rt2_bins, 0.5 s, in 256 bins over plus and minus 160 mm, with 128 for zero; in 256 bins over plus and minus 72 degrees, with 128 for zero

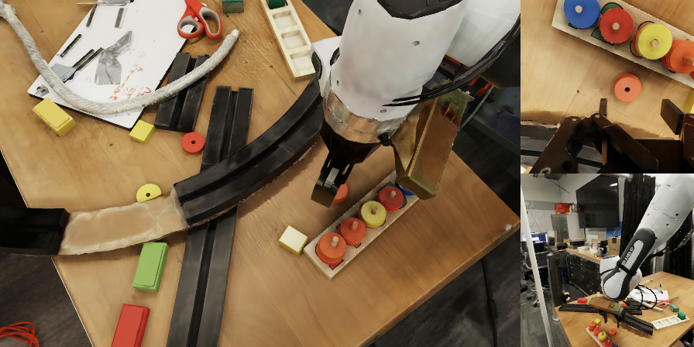R 508 85 47, 0 -2 -100, 95 30 -1, 62. Camera 778 199 596, -33 -31 -89, -70 71 1

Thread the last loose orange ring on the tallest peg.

0 125 128 113 128 128 128 67
